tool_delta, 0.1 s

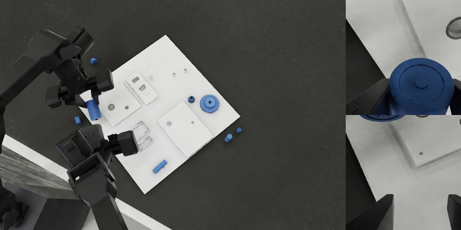R -193 813 178, -4 78 62, 96 -13 23, 31. L -246 811 284, 19 94 -27, 95 -11 28, 30. Camera 897, -1 96 29, 100 1 0

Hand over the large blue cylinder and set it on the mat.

R500500500500500500499 L546437501501492485494
